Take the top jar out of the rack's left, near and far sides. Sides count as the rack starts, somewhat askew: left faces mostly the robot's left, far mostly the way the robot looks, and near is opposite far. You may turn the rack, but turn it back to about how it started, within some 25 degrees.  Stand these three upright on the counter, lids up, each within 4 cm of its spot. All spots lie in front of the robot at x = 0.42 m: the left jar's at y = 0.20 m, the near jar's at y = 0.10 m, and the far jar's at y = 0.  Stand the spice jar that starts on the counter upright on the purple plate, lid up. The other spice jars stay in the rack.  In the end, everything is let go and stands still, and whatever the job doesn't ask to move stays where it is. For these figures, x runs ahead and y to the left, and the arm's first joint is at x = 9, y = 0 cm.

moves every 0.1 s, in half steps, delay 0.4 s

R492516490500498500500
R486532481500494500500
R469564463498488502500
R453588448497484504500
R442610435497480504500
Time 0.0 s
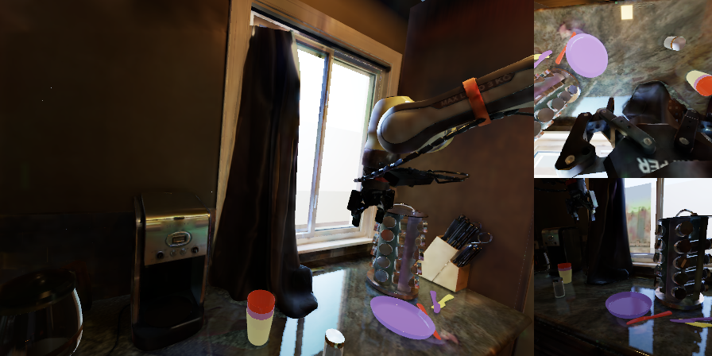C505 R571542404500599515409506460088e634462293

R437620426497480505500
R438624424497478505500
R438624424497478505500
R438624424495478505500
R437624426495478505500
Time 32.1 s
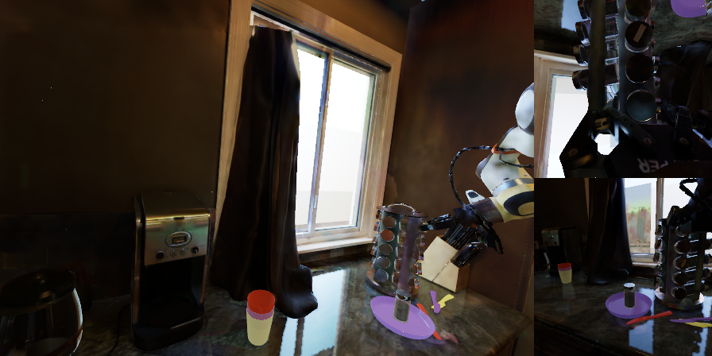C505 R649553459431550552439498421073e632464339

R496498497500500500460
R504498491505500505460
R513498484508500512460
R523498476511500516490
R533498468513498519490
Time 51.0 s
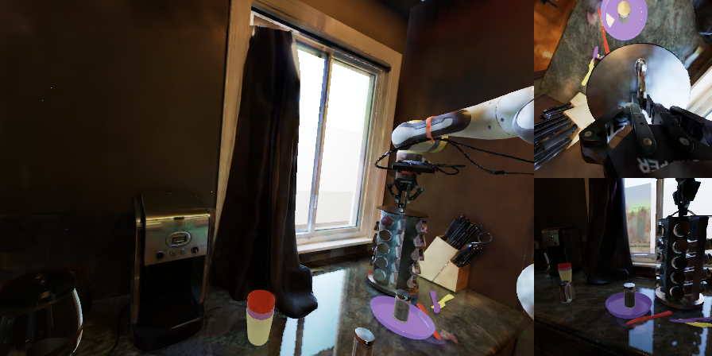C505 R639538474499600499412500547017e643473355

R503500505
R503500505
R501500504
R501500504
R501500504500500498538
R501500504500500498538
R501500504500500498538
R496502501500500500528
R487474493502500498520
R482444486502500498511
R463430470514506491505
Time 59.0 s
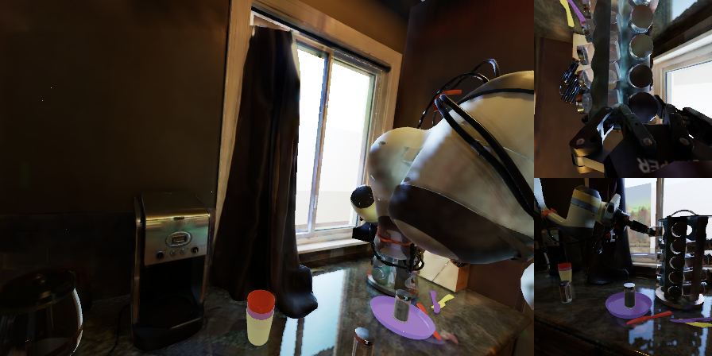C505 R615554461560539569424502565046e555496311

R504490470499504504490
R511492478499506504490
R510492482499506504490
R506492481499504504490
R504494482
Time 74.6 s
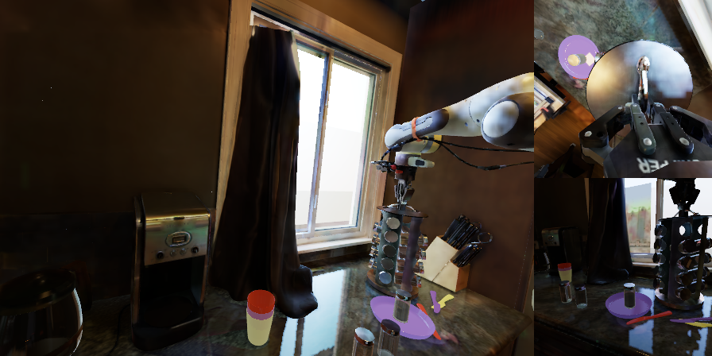C505 R639539475500600499520501598016e630471355

hold
hold
hold
hold
hold
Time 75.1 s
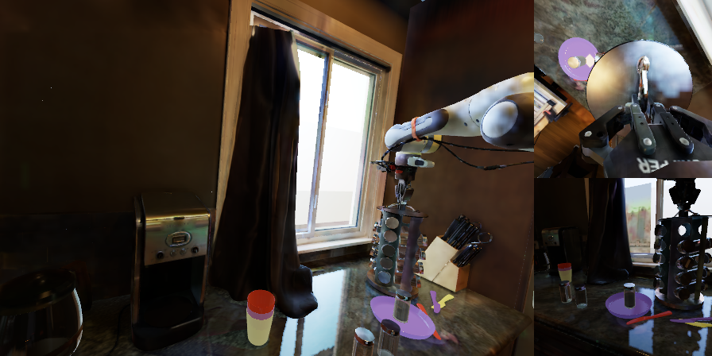C505 R640539475500600499523501597016e630471355

hold
hold
R500500498500500500539
R500500498500500500539
R500500498500500500538
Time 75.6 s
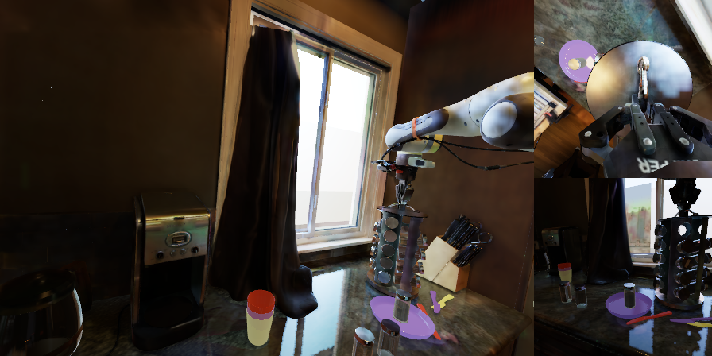C505 R639539475499600499524501597016e630471355

R495500503502498498528
R486470499502496498520
R482440490503496496511
R472428476501478486505
R464426464499460475500
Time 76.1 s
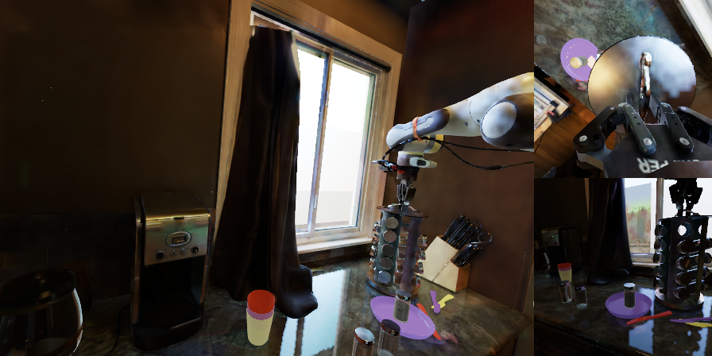C505 R641539474499600498525503597039e630471355

R459450459499446465506
R455476458500438461500
R458498455502434460505
R462508454506430460500
R466510456512428460506
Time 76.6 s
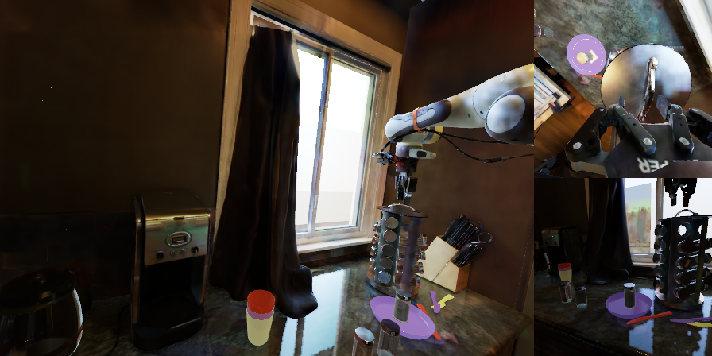C505 R637529470504600498514502599058e628468351

R468510455516428460500
R469514453520428459506
R467518451522430460500
R467526451527430458500
R467534453531430459500
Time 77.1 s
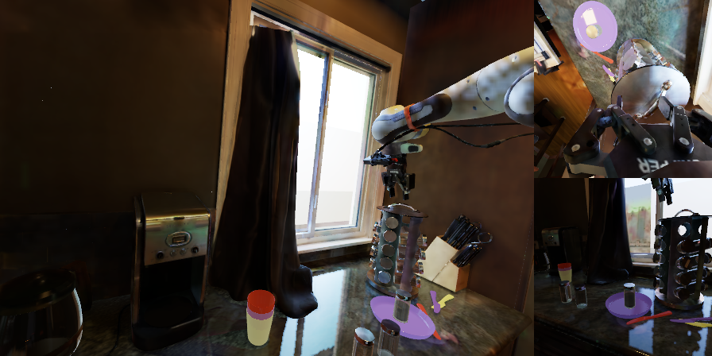C505 R628527463526596505475502597066e623463339

R468546455537432460500
R468556455538434461500
R471572460542440462500
R473584462546446464500
R478582469540456473500
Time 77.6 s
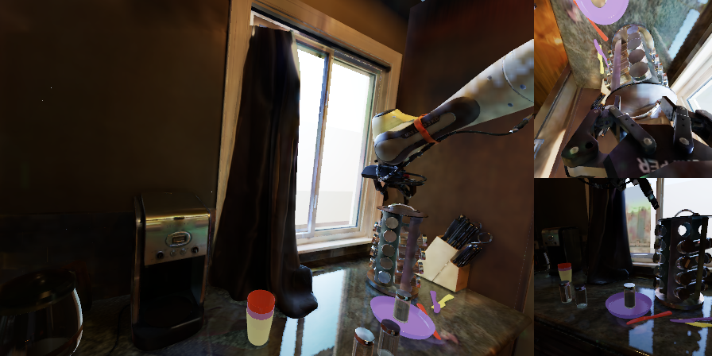C505 R622531457541586531439500579070e621459320

R479576473533464480500
R479548484520476490500
R477520493511484496500
R476502499506488499500
R475494503504490501500
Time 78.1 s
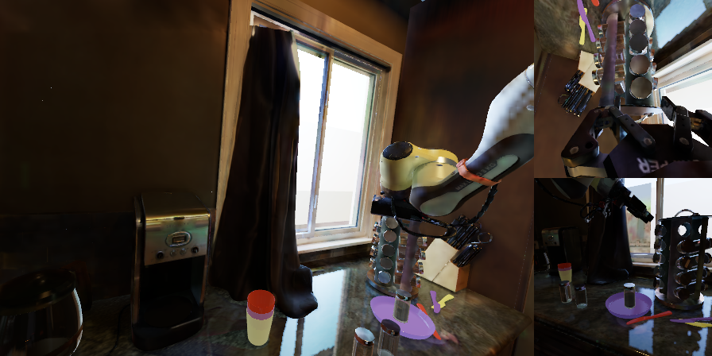C505 R620544452544563564417501556070e618459306

R477496502504490501500
R477498502504490501500
R484500501502492500500
R490502498
R496502499
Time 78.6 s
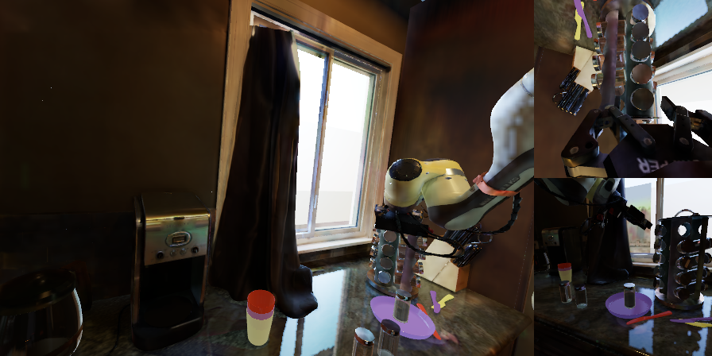C505 R620548450543557570414501551070e616459305

hold
hold
hold
R510508520504502499500
R521516539509502496500
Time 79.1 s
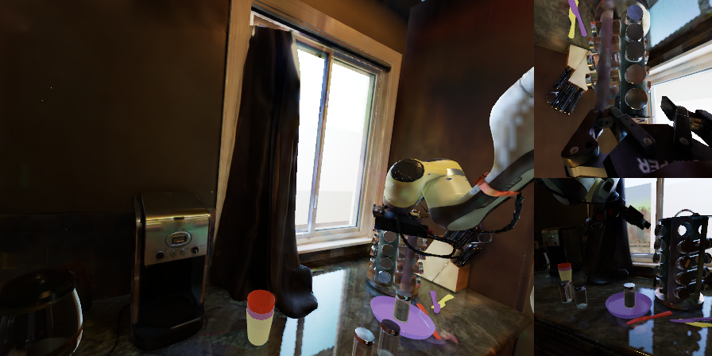C505 R617548450540557572412500548070e615459305

R529524559511502496500
R532528574509504496500
R529526579505504497500
R523522578
R512516562
R505510546
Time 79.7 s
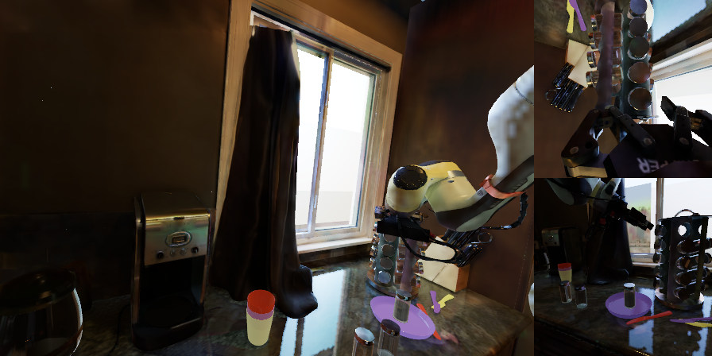C505 R621549452541552575412500548070e615459308

R500506533
R499502524
R500500520502502498460
R498500518502502498460
R498502512500500500460
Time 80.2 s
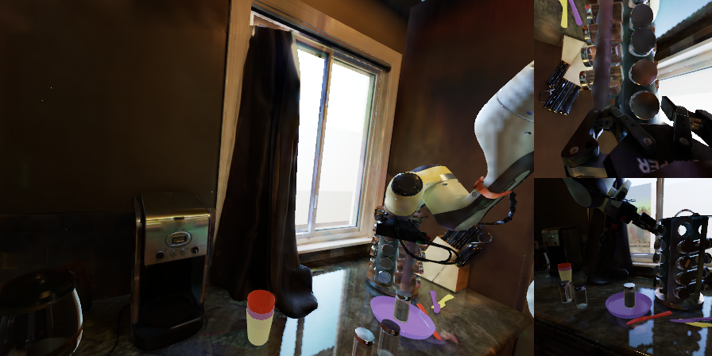C505 R624553460541552575412500548070e618459318

R496504507500500500460
R500502502500500500460
R500502500500500500460
R496502489505500497460
R492502480511500494460
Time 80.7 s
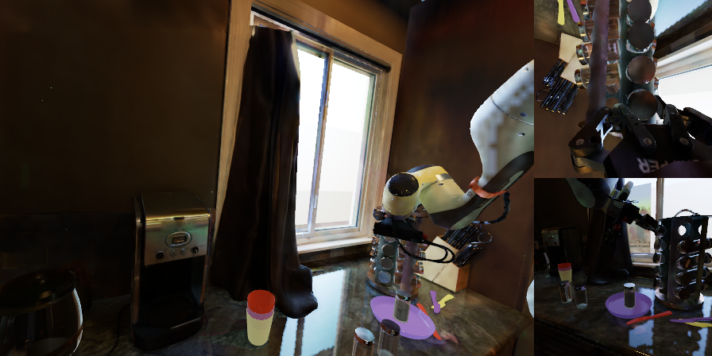C505 R624552463542551575413500549046e618459320

R486502469516500491490
R480500455518500489490
R470500435514500493490
R462500417507500495490
R457500402
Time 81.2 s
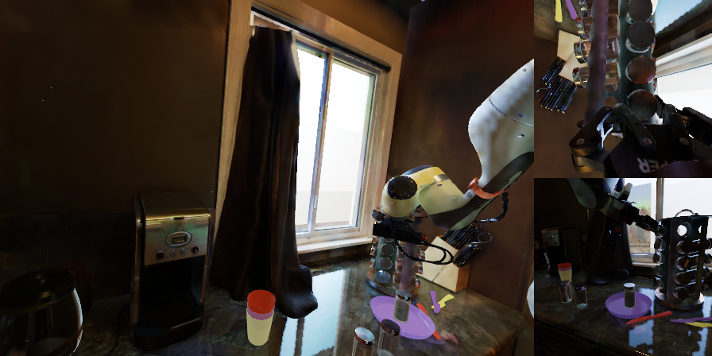C505 R624553463543547577413500549046e618459320

R456500393
R459498392
R460496394
R476494418
R495490442
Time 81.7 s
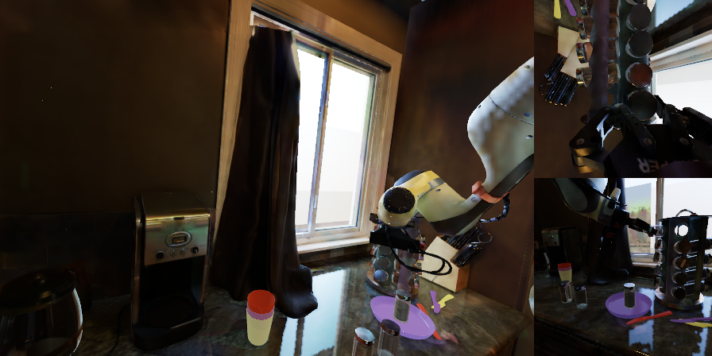C505 R619553457544540580413500549046e616459315

R510488461
R516490473
R513492476
R513492478
R510492480
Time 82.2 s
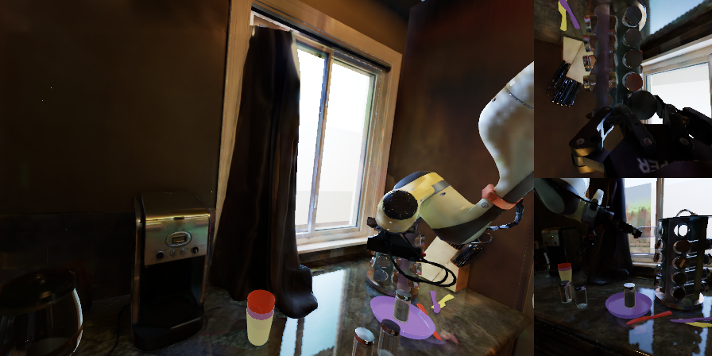C505 R611554445543540581412499548046e613460304

R507492485
R502494490
R499498496
R496500501
R493504503
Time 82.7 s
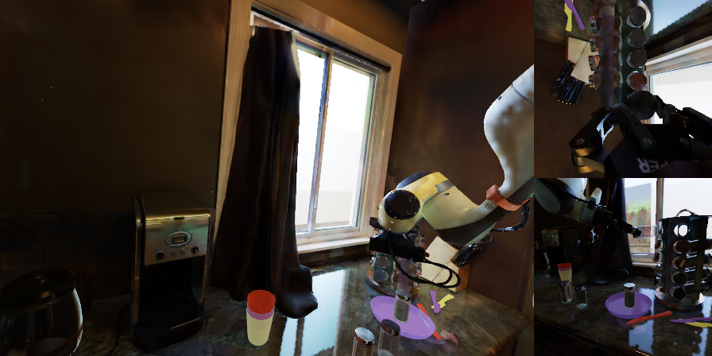C505 R613553443545540580413500549046e612460302

R495504505
R495504505
R495504505
R495504505
R497504505
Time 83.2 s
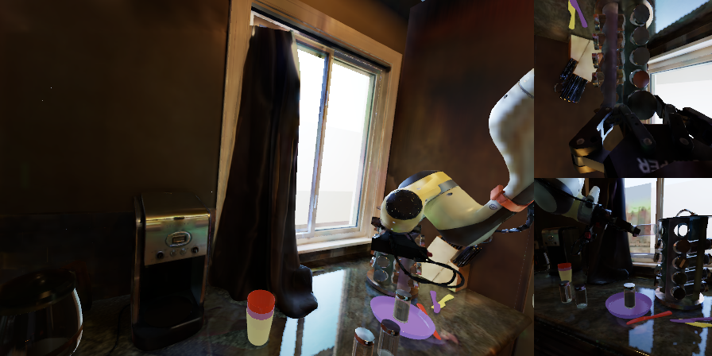C505 R613552441546539580413500550046e612461299

R497504505
R499504506
R499502506
R499500506
R499498504
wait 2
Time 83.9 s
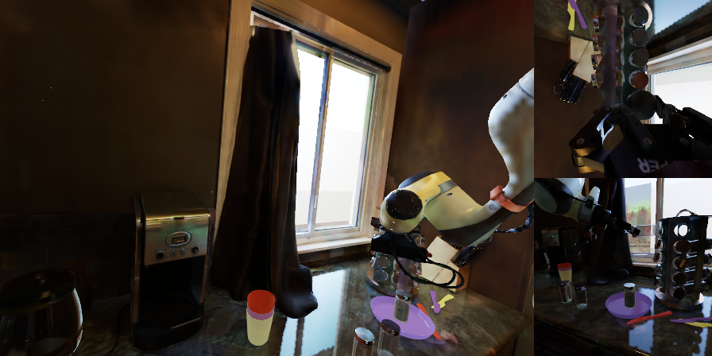C505 R613553441545540580413500549046e612460299

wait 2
R492502488495500503490
R480504476489500506490
R457510449475500513490
R438508424467500520490
R417508396456500524490
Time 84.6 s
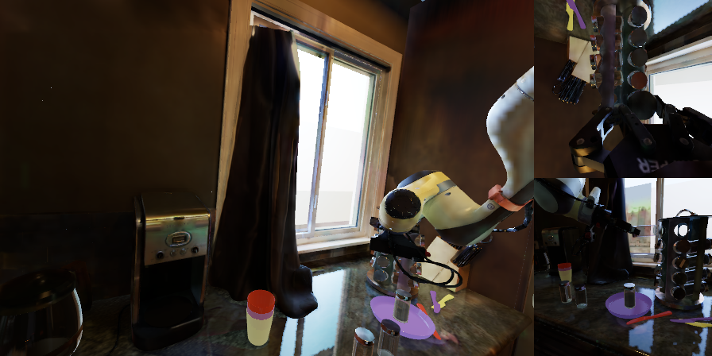C505 R612553442545540580413500549046e612460300

R407510373449498529490
R402514358445498530490
R404520348441500531490
R406524347439500531490
R408528351437500530490
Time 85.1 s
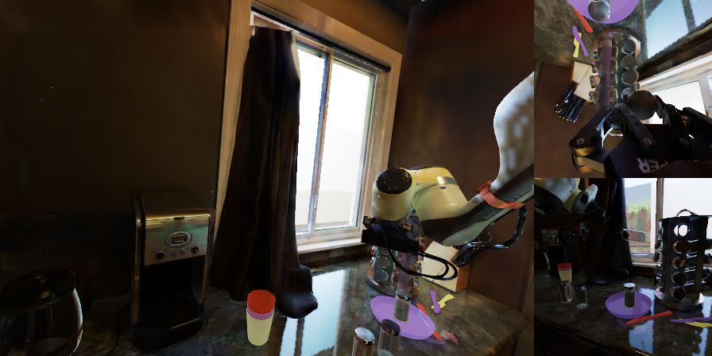C505 R601556434539561569414499550046e615461295

R406526357437500530490
R403524362434500532490
R401522364434500532490
R399524363433500531490
R397530365433500531490
